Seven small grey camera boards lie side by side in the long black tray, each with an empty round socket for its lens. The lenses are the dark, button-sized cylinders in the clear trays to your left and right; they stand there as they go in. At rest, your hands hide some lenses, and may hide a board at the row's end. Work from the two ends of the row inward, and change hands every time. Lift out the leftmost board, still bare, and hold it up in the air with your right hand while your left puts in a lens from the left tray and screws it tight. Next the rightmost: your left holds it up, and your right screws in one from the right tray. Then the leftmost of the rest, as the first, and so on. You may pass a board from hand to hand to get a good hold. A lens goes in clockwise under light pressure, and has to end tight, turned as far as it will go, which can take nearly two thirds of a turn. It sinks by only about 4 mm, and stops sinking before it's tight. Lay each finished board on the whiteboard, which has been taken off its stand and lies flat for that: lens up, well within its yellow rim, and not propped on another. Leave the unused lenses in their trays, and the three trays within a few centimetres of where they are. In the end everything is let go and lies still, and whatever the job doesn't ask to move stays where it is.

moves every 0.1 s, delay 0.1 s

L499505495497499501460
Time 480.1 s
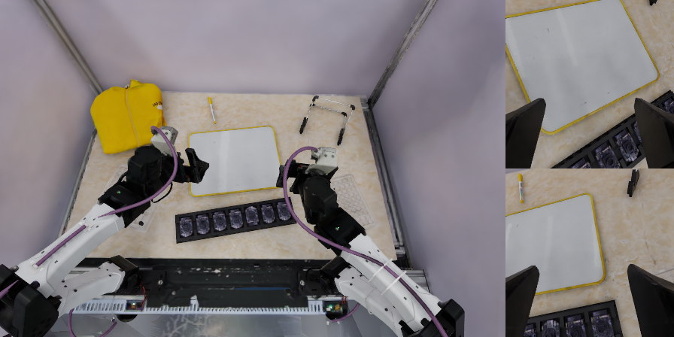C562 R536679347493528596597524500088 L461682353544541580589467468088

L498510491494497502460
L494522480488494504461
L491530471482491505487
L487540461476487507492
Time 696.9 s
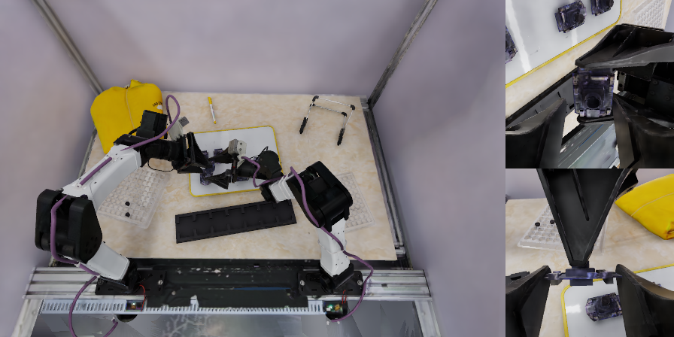C562 R467696355401490510510501600065 L467695356572565524567426498046

L470484497497492500500
L463492492493484501500
L452501487487472503484
L443513482481462505484
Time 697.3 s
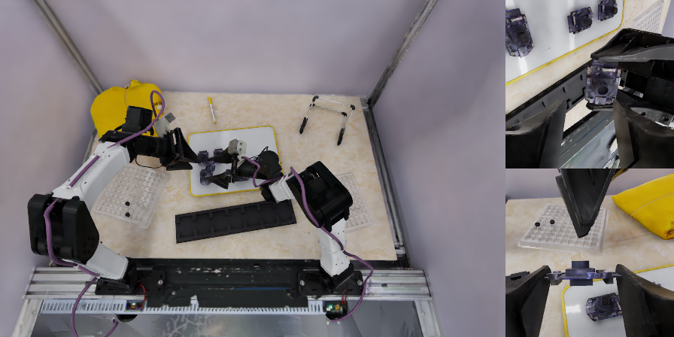C562 R467696355401490510510501600065 L458692357570566528567426507044

L432525479474451507489
L425533479470444508500
L419537478467438509500
L417539476465434509500
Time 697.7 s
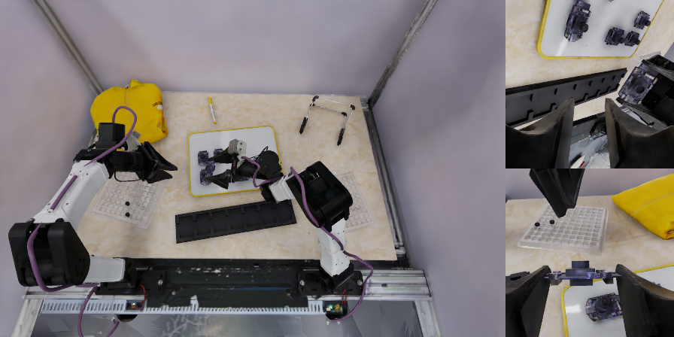C562 R467696355401490510510501599065 L438698352551576540557436551030

L417540474465434509500
L418541471464434510500
L424541471466439509500
L430541471467443509500
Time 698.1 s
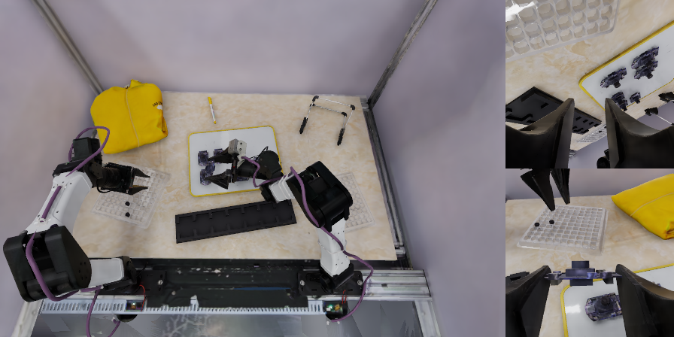C562 R467696355401490510510501599065 L414707347520591536513461591030

L442543472470451507500
L452541473474458506500
L467532477481471506500
L478525481486481505500
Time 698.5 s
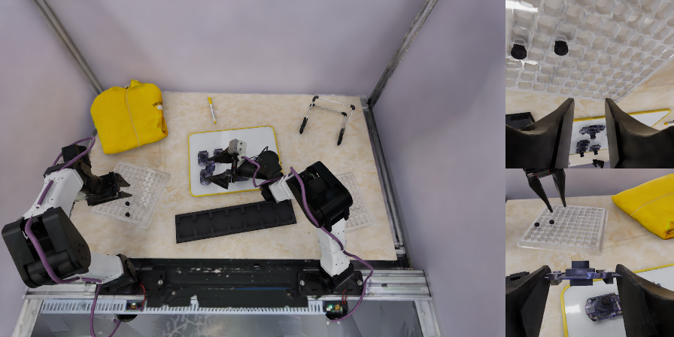C562 R467696355401490510510501599065 L398718343504598518471484594030

L487518485491489504500
L491515488493493504500
L492511489495495504500
L492509490495497504500
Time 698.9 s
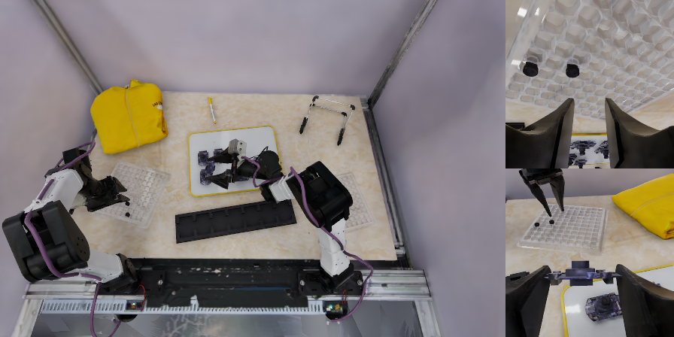C562 R467696355401490510510501599065 L396722342501599512462489592030

L493507491495497503500
L493507490495498503500
L494507490495498503500
L494506490495498503500
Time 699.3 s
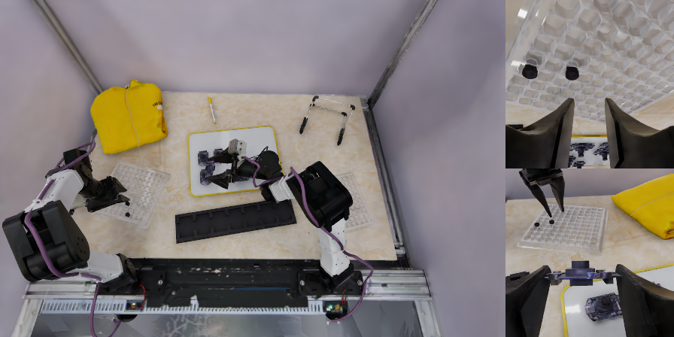C562 R467696355401490510510501599065 L395723342500599512461489591030

L495506491495498502500
L496504493496498501500
L498503495497499501500
L500501497
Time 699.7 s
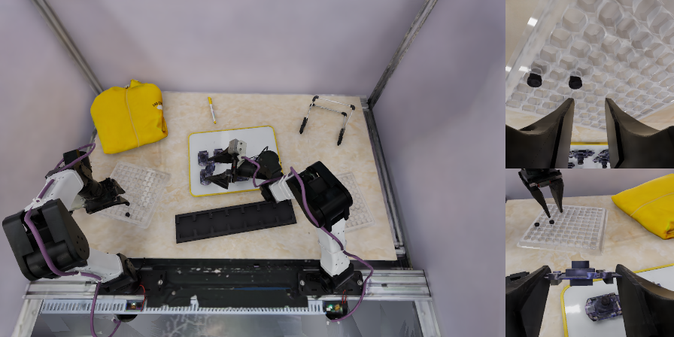C562 R467696355401490510510501599065 L393724340498600509460491591030

L501500498
L502500498
L502499499
L502499499
L502499500
L502499500
L502499500
hold
L501502500499500499500
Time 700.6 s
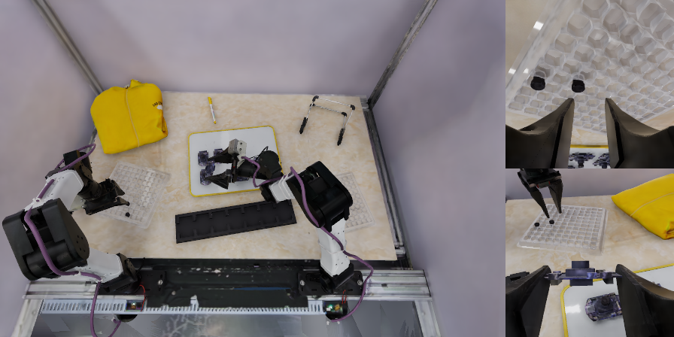C562 R467696355401490510510501599065 L393725339497600508459492591030

L502505499
L503510497496500498500
L505515496494500497500
L504516496494500496500
L504514497495500497500
L503508499497500498500
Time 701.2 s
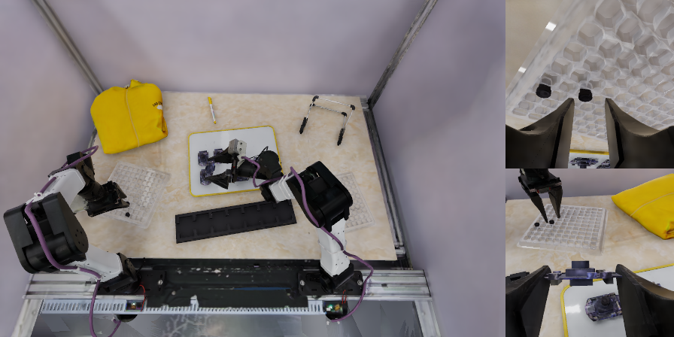C562 R467696355401490510510501599065 L394728338500600502459498591030

L502505500
L502503501
L502503501
L502502501
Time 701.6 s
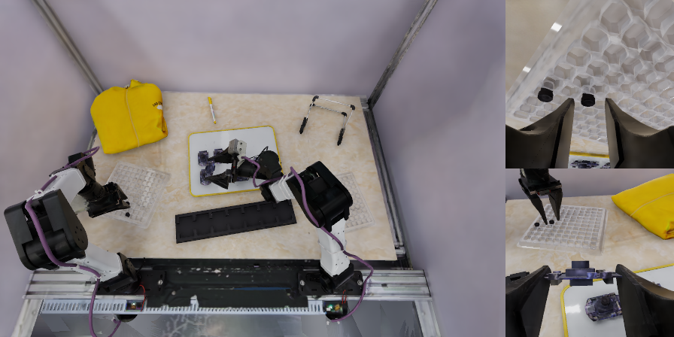C562 R467696355401490510510501599065 L394729337500600501458500591030

L502502501
L501502501
L501501501
hold
L500500502
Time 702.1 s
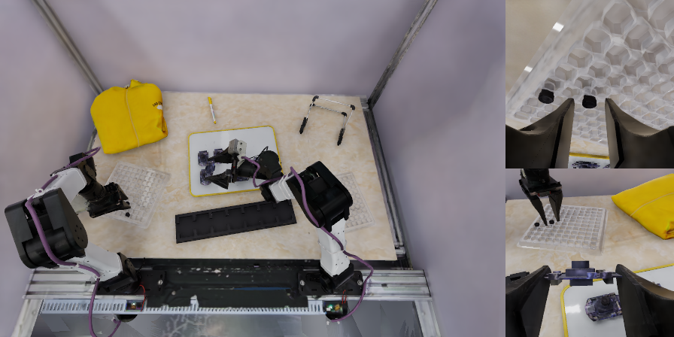C562 R467696355401490510510501599065 L394730337501600500459501591030

L500500502
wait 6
L500500501501500500470
L500500501501500500470
L500500500500500500482
L500500499500500500488
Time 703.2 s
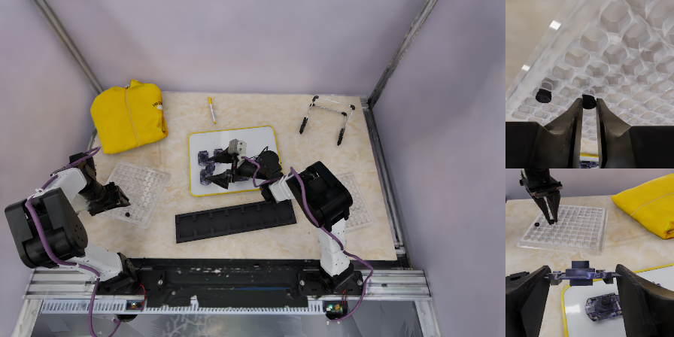C562 R467696355401490510510501599065 L395730338501600501459500591013

L500500499500500500488
L500500499500500500488
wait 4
L500497500501500501490
L500494501502500501490
L499487502504500502490
L499480503507500503490
L500473504509501503490
L502470504509501503490
L514469505507502498490
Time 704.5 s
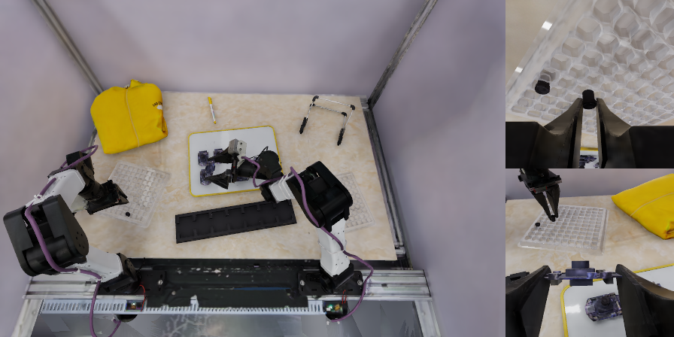C562 R467696355401490510510501599065 L394726339498600507459493591013

L526468506504504492490
L543464511501506484490
L553458517501507479490
L566454520500508473490
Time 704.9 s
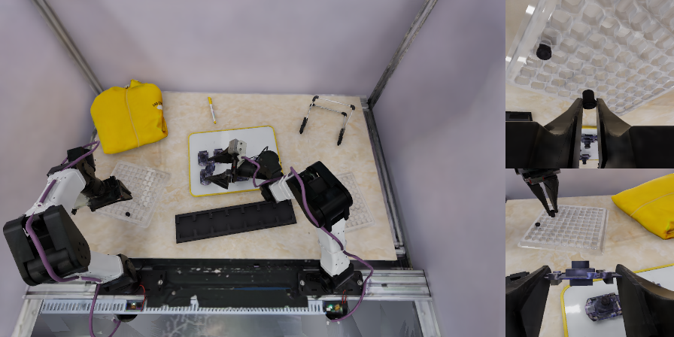C562 R467696355401490510510501599065 L401718341505599510463492593013

L575455517497509468490
L582455515494509465490
L585451515494509463490
L584449515494509463490
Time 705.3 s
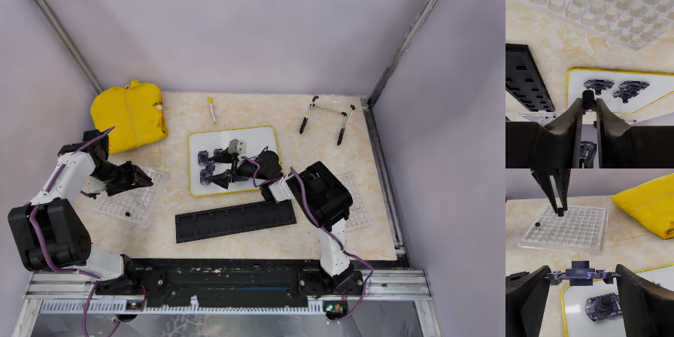C562 R467696355401490510510501599065 L422707348532594507474502597013

L581448515495508463490
L574454513494506467490
L568458511494504470490
L555468508493501476490
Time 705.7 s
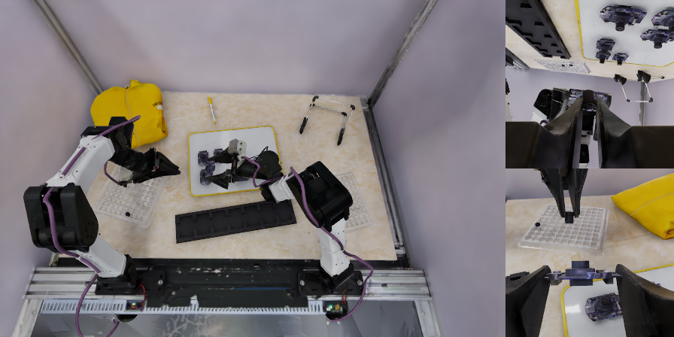C562 R467696355401490510510501599065 L446697352559581498487512598013

L545476507493498480490
L532485507494495486490
L524491508496494491490
L518496506496494494490
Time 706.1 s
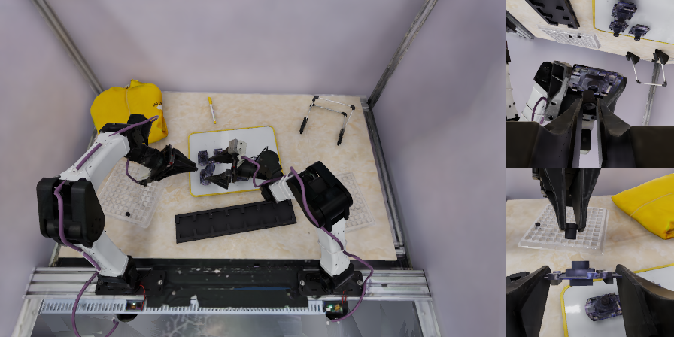C562 R467696355401490510510501599065 L458693353570571493490520597013

L515500503495495495490
L511499502496496495490
L508496502498497495490
L506494501499498495490
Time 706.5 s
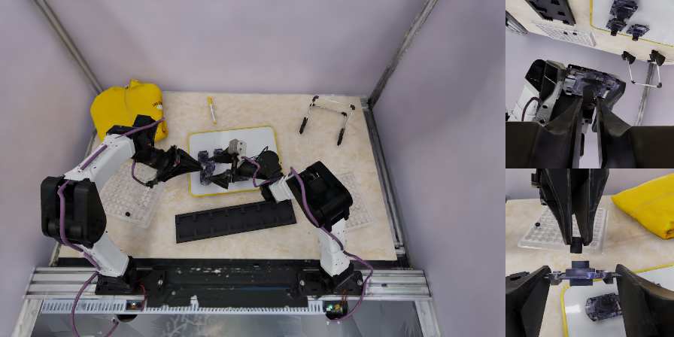C562 R467696355401490510510501599065 L462695354571570493486523596013

L505493500499498496490
L505492500499499496490
L505492499499500496490
L504492499500500496490
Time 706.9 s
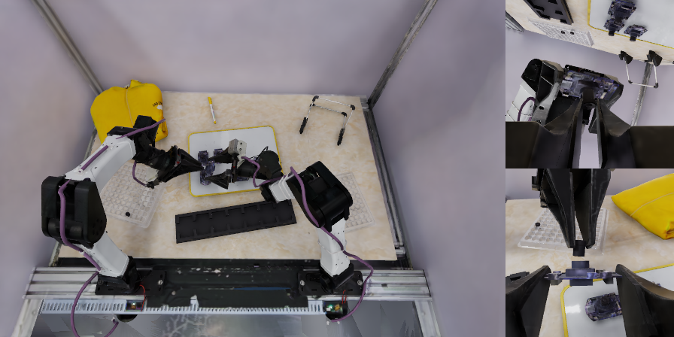C562 R467696355401490510510501599065 L462695354572569494485524596013

L503493499500500497490
L502495500
L501496500
L500497500
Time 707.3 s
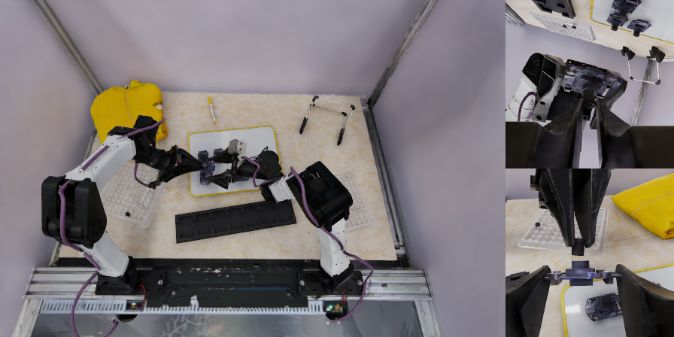C562 R467696355401490510510501599065 L463694354574567493485526595013

L500498500
hold
hold
hold
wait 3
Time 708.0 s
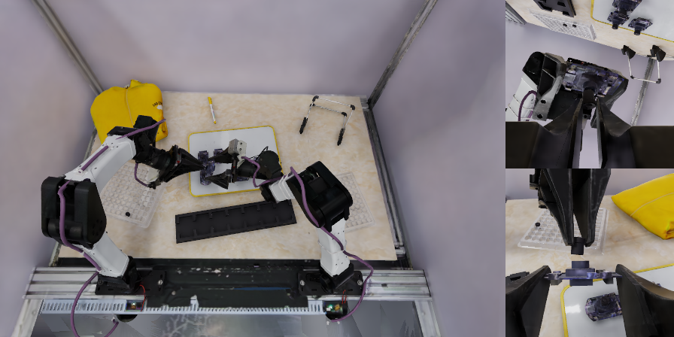C562 R467696355401490510510501599065 L463694354574567493486526596013

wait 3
L500500501
L501500502
L501499503
L502499503
L501499504
L501499504
